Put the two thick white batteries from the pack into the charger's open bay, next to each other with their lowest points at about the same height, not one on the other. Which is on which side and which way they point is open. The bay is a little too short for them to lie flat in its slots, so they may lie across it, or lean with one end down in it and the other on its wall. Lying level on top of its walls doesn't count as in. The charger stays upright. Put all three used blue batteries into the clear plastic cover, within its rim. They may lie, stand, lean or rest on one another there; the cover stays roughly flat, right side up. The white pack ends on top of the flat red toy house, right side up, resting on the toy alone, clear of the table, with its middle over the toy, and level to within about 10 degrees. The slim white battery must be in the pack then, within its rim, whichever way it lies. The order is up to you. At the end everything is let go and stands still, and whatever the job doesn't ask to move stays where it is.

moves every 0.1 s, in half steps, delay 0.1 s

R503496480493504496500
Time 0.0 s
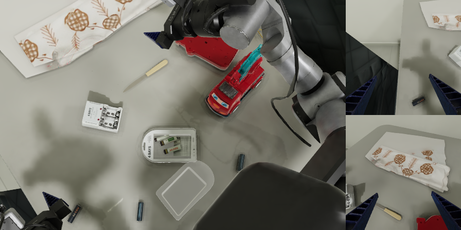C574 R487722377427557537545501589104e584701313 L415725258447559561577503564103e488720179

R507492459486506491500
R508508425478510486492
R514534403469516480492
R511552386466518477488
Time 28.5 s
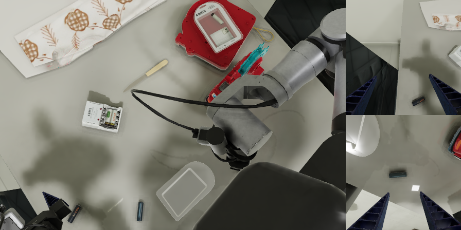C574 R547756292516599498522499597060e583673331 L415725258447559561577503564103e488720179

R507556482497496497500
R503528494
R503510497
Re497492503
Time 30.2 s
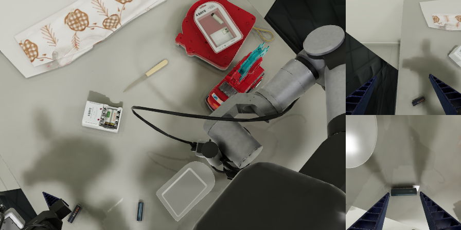C574 R547769290517598497521499598060e581681328 L415725258447559561577503564103e488720179

R500506497500498500480
R500502497499498501480
R501500499499498501488e496492504
R501500499500500500491
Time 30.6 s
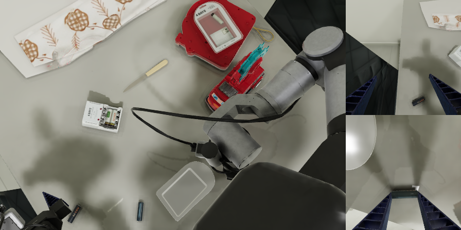C574 R547770290517599496520500598049e581681328 L415725258447559561577503564103e488720179

R500500500500500500491
R499500499500500500491
hold
hold
hold
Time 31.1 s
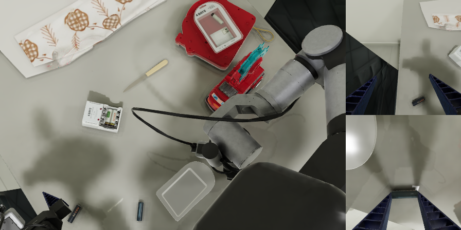C574 R548770289517598497520500598050e580681329 L415725258447559561577503564103e488720179

hold
R499478499
R494456497
R451452475504518507490
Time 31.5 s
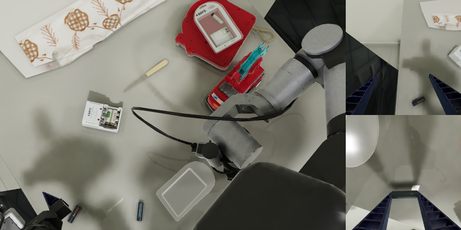C574 R547766289518598496521500598050e577681328 L415725258447559561577503564103e488720179

R413460451508536511490
R390470434507542516490
R385476434507546516490
R387490439506546514490e397518469
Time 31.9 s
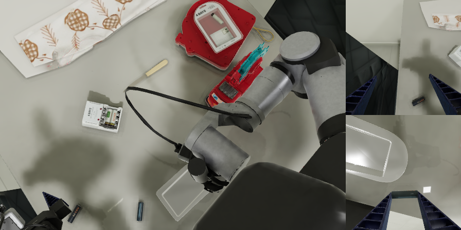C574 R528759277508600498551498586050e564685325 L415725258447559561577503564103e488720179

R393500442506542514490e401506468
R427514462506528509490
R452522474503518506490
R480516491501510501490
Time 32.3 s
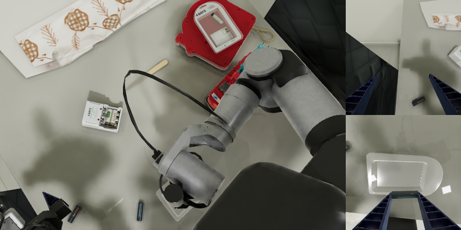C574 R511761268500600500569500572050e550688320 L415725258447559561577503564103e488720179

R496506496e490492501
Re494488506
hold
hold
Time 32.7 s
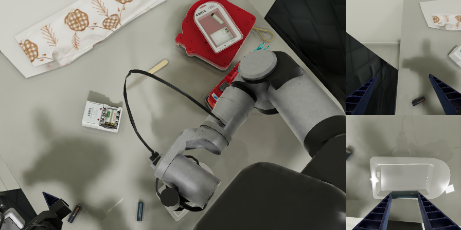C574 R510762267500600500570500571050e548689319 L415725258447559561577503564103e488720179

hold
R501510501
R501518499
R501522499
R500512497
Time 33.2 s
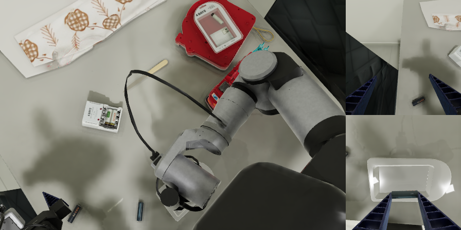C574 R511765268500600500570500571050e548689319 L415725258447559561577503564103e488720179

R500510497e491488506
R500512497500502500490e491488506
R501514501
R500516500
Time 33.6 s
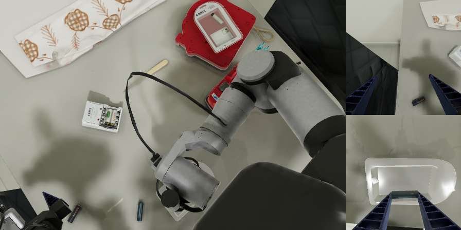C574 R511767267501600500571499570050e548688319 L415725258447559561577503564103e488720179

R500514497
R500506497499500501514
R500502497499500501507
hold
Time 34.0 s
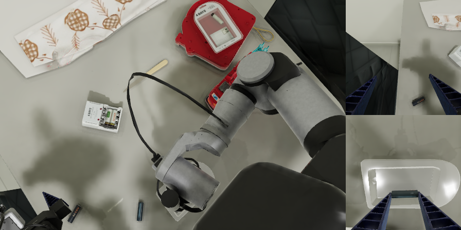C574 R511769267501600500571500570058e548689319 L415725258447559561577503564103e488720179

hold
hold
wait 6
R500478500
R500458500
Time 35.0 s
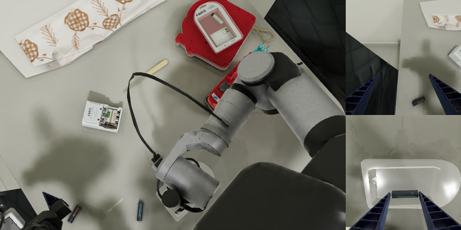C574 R511767267501600500571500570056e547688318 L415725258447559561577503564103e488720179

R459456490501478507500
R424466479503456511500
R400482469506444514504
R391496469507442516500
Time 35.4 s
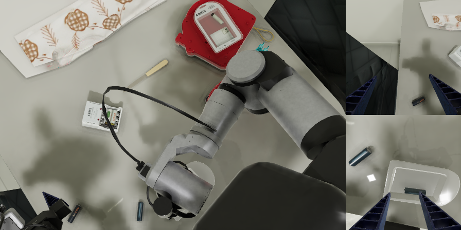C574 R499761263494600500549503587057e538684315 L415725258447559561577503564103e488720179

R398506471508444514505
R404510476508448511500
R429512482507462510500
R451512490506478506500
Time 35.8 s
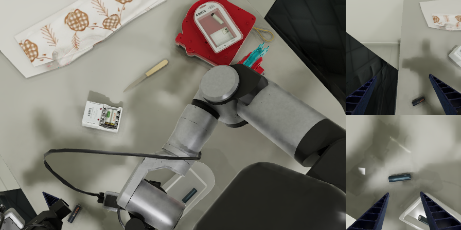C574 R480762257484599501514501599062e526682308 L415725258447559561577503564103e488720179

R479508496504490501500
R493502499
hold
hold
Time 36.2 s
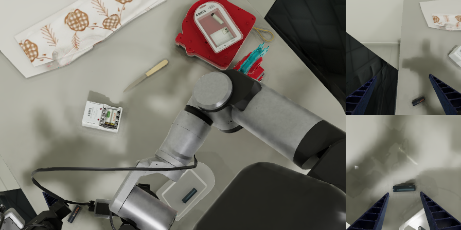C574 R477763256483599502509500600062e524681305 L415725258447559561577503564103e488720179

hold
R500510500500498500500
R500518500500496500500
R503516500
R501512499
R500514500
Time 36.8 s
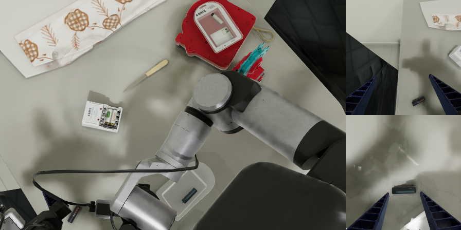C574 R477766257483599502508500600062e524682305 L415725258447559561577503564103e488720179

R501516499
R501516499
R501516499
R500512500
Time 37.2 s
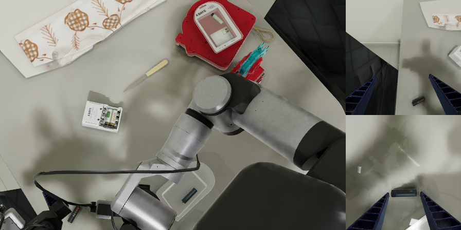C574 R477769257483599502508500600062e525683304 L415725258447559561577503564103e488720179

R501506499500498500478
R500502497499498501478
R501500499499500501487
R503500500500500500491
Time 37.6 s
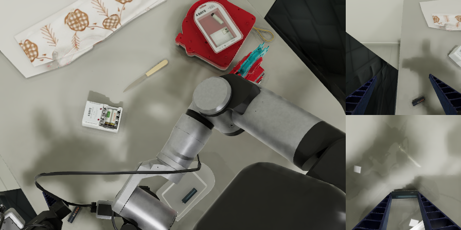C574 R477770257482598501507500600050e525684304 L415725258447559561577503564103e488720179

R501500499500500500491
R500500500500500500491
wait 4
R501480501
R503458500
R530452519494524494490
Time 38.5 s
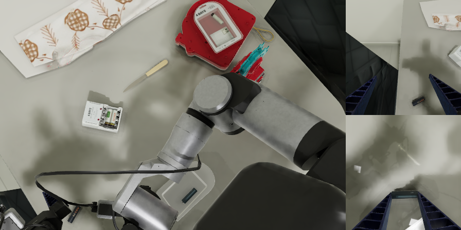C574 R478766257483599502507500600050e527683307 L415725258447559561577503564103e488720179

R558458539492546489490
R577470553492558486490
R583476550492560486490
R582490549493558487490
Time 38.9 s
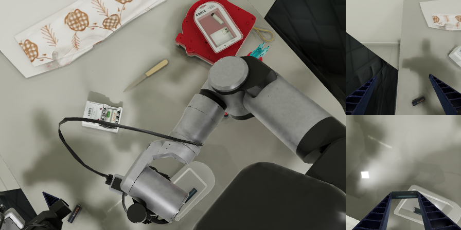C574 R492759267493600501546502589050e535682315 L415725258447559561577503564103e488720179

R574500545494554489490
R556512532496538490490
R537520520499524493490
R515512507500512497490
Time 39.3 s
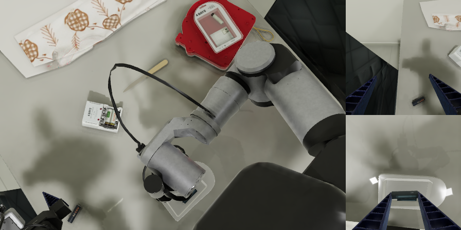C574 R504761274500600500570500572050e545683321 L415725258447559561577503564103e488720179

R506504503
hold
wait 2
R501510501
R501520501
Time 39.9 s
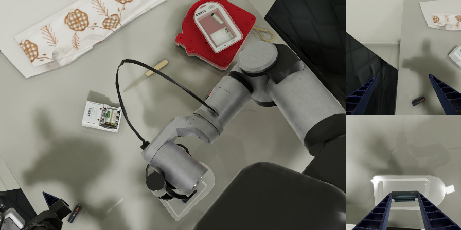C574 R504762274500600500571500571050e547684321 L415725258447559561577503564103e488720179

R500522500
R499512499
R499510499
R500514500
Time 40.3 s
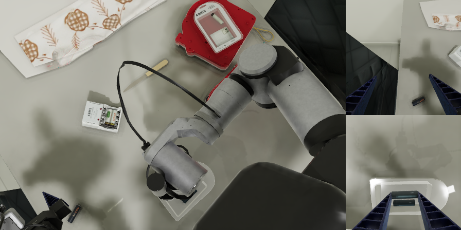C574 R505766274500600500571500570050e547685321 L415725258447559561577503564103e488720179

R501516499
R501516499
R499512499
R500506500500502500514
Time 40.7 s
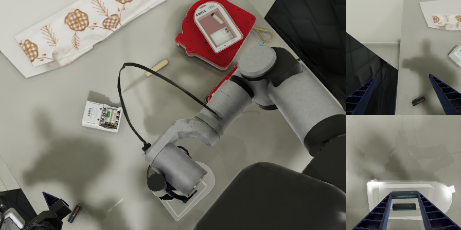C574 R505768274500600500571500570050e547686320 L415725258447559561577503564103e488720179

R499502499500502500507
hold
hold
hold
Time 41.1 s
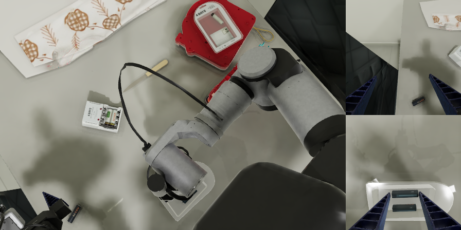C574 R505769274500600500571500570056e547686320 L415725258447559561577503564103e487720180

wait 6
R500476503 L507502499494496491496
R501452504 L517506497489492480500
R497442551 L531536500479486467484e440486530
R495444595 L540574498471480456485e437482533
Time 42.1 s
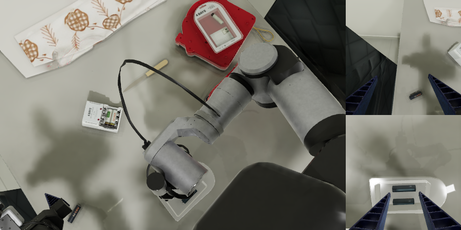C574 R505762277501600499571500570056e549682323 L419729257452571552572497569095e481718184

R492448626 L545598495462478453477
R493452627 L548606495461474452484
R494454634 L550610496462474456482e394448492
R494454634 L537618481458474463490e428458515
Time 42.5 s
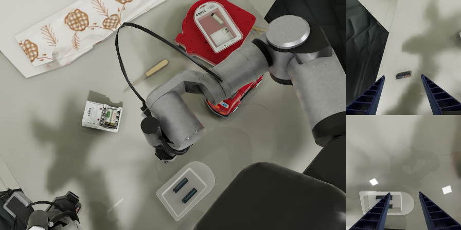C574 R505752303501600500571500571056e558671331 L429749256474593525556494583068e469714190

R493454633 L528592489471484476494
R494452634 L516562496483492486500
R496452633 L507530499493496493500
R497452634 L501510499e479486493
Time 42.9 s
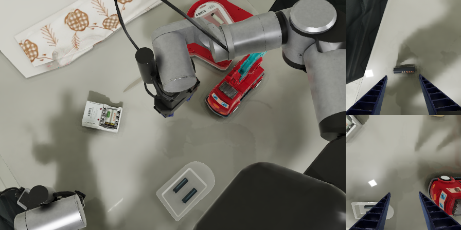C574 R504742330500600500570500571056e563663334 L433763254485599509549500587063e462709192

R496454633 Le470482487
R497456634 L496500499
R497470629
R496482624
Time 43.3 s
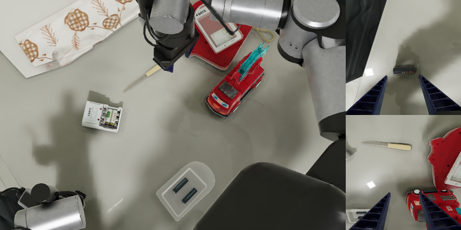C574 R503735356500600500570500571056e558658333 L433763255485598509549500587063e459707190

R499494593 Le475482488
R502500565 Le468476487
R501502533 L496498499
R501500513
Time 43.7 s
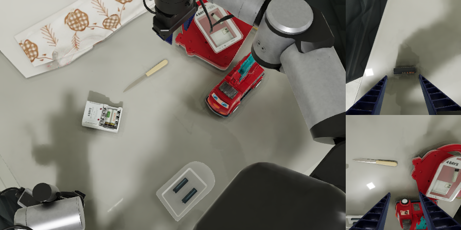C574 R503734370500600500572500570056e548657331 L433763255485598509549500587063e456706189

hold
hold
hold
hold
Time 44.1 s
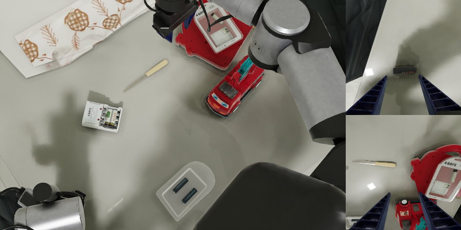C574 R503734371500600500572500570056e547657330 L433763255485599508549500587063e456705189

hold
hold
hold
L500510503500498500500
L500518506499496501500
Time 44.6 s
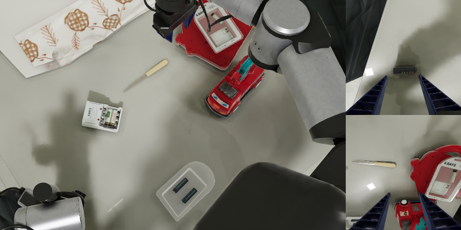C574 R503734371500600500572500570056e547657330 L433764255485598509548500588063e455705189

L501516504
L503514503e486488494
L500514500e480484488
L496514496
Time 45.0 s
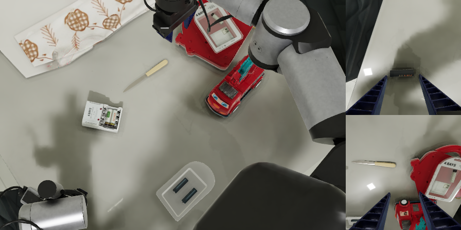C574 R503734371500600500572500570056e547657330 L433767256484598508547500588063e455704189

L500514500
L500514500
L501514499e490492493
L503510497500500500476e490492493
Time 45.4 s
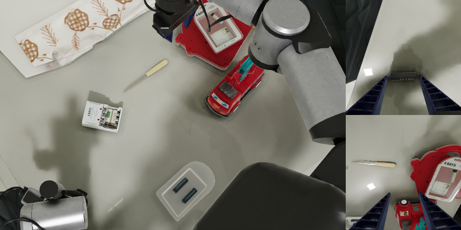C574 R503734371500600500572500570056e547657330 L433769256485598508547500588063e453703189

L497504497500500500476
L500500500500500500486
L499500499500500500491
L499500499500500500491
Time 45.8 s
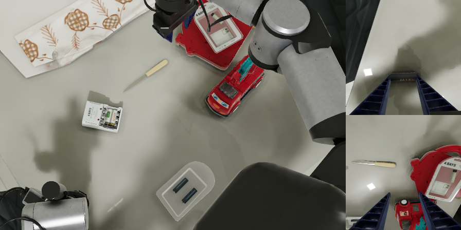C574 R503734371500600500572500570056e547657330 L433770256484598508547500588049e452702188

L499500499500500500490
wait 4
L503482500
L504462501
L542458512499504499490
L582464521497510497490e493490521
L614480528497514494490e498494533
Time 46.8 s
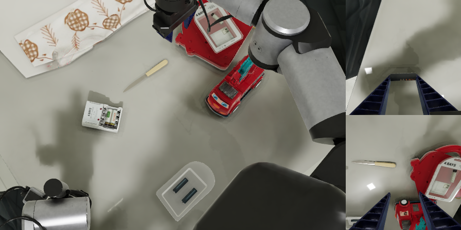C574 R503734371500600500572500570056e547657330 L441763257487599507549500587049e452702191

L616488524496516496490
L626494525494516494490
L624494527494516494490
L623494528496516493490e518496558
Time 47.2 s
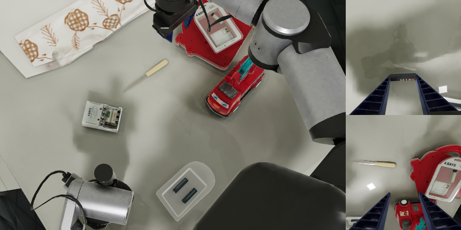C574 R503734371500600500572500570056e547657330 L466761262491600504557502582049e455703200

L623494525496516493490e512486564
L620494525496516496490
L621496527496516496490
L611502522496514496490
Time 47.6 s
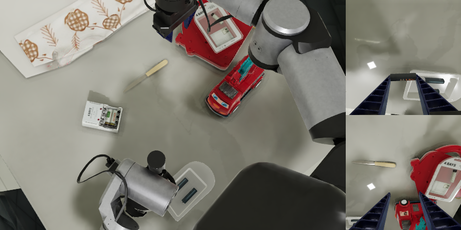C574 R503734371500600500572500570056e547657330 L491760267496600502566501576049e461702212

L600506519497514494490
L575510514496510496490e521484544
L551510512499506499490e504474538
L518504507
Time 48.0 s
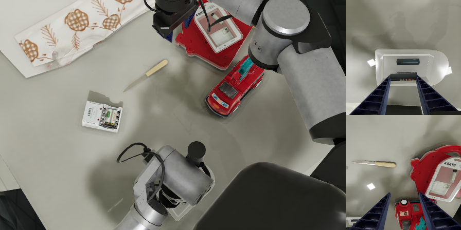C574 R503734371500600500572500570056e547657330 L507762270500600500571500571049e467701220

L507502501
hold
hold
L501510501
L501518501
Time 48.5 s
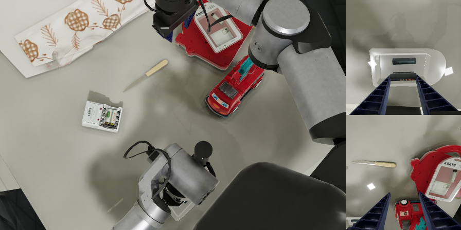C574 R503734371500600500572500570056e547657330 L508763270500600500571500570049e467699222

L500520500
L500512500e480474514
L500510500e476466518
L490510504
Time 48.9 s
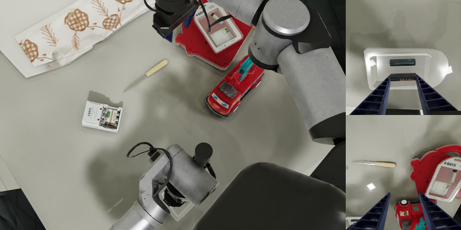C574 R503734371500600500572500570056e547657330 L508765270500600501571500570049e465698223

L497514500
L497514500e489480511
L499514501e486474514
L491508503499500501514
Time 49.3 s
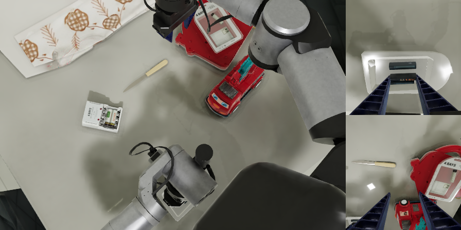C574 R503734371500600500572500570056e547657330 L508768271500600500571500570049e463694225

L497504500499500501506
L497500500
hold
hold
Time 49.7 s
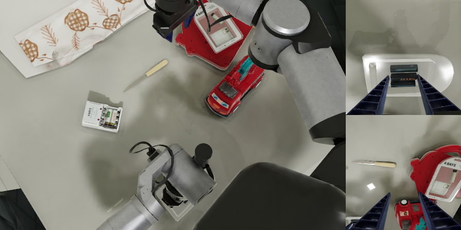C574 R503734371500600500572500570056e547657330 L508769270500600500571500570055e462693226

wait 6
L500478500
L500454500
L466436483
L431430464e421440468
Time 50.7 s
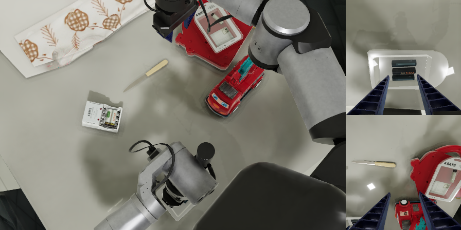C574 R503734371500600500572500570056e547657330 L505761269500600499572501570055e458688224

L409432452e406428450
L402432451
L406442447
L409450450
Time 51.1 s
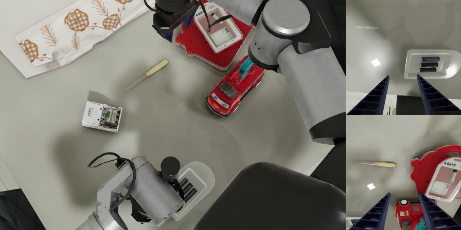C574 R503734371500600500572500570056e547657330 L486748258499600500571501570055e443677213

L433476460e457450436
L451496473e471460453
L478502486
L494500494
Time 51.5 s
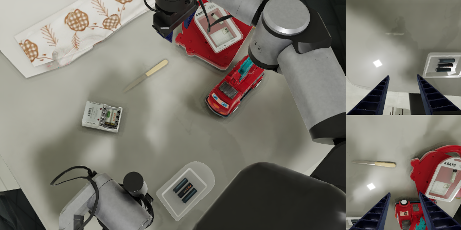C574 R503734371500600500572500570056e547657330 L475745252499600500571501570055e436671203

hold
hold
hold
hold
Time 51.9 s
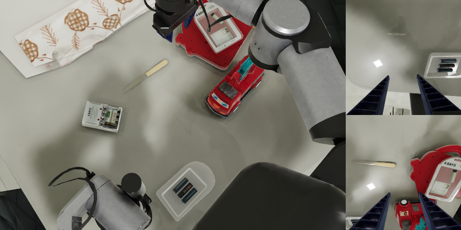C574 R503734371500600500572500570056e547657330 L475745252499600500571501570055e436670203

hold
hold
hold
hold
